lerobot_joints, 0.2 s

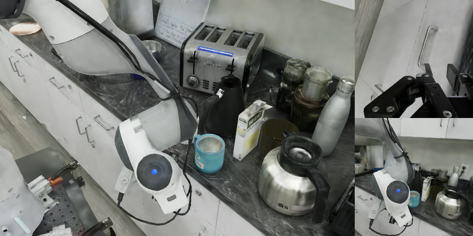R joints -9 14 -23 -147 75 136 -43, 403 -136 184, 37 48 -80, 72 40 57, 28. Camera 88 -651 925, 43 63 -65, 83 -56 0
{"j1.pos": -8.7, "j2.pos": 14.2, "j3.pos": -23.0, "j4.pos": -147.3, "j5.pos": 75.4, "j6.pos": 135.8, "j7.pos": -43.2, "grip.pos": 32}

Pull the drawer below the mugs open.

{"j1.pos": -12.8, "j2.pos": 24.5, "j3.pos": -20.1, "j4.pos": -144.1, "j5.pos": 87.3, "j6.pos": 128.1, "j7.pos": -52.1, "grip.pos": 31}
